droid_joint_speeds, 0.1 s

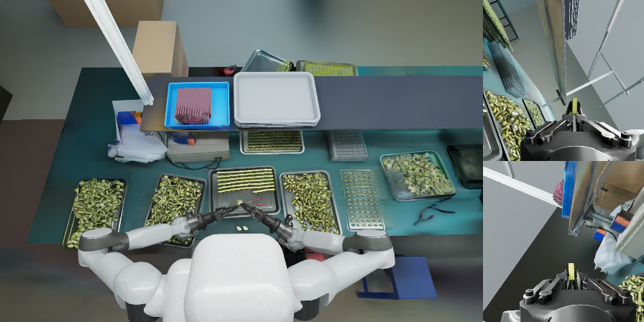R joints -23 26 -78 99 124 28 -63, 330 -58 238, 49 84 22, 46 -3 -89, 18. L joints 23 -39 69 -95 -110 -18 48, 322 -41 232, 33 -92 20, -47 2 88, 6. Camera 67 -36 1339, 40 -2 -92, -2 -100 2

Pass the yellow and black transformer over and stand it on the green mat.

[-0.01, 0.01, 0.00, -0.01, 0.00, 0.00, -0.01, 0.88, 0.02, -0.02, -0.01, 0.06, -0.03, 0.00, 0.08, 0.76]
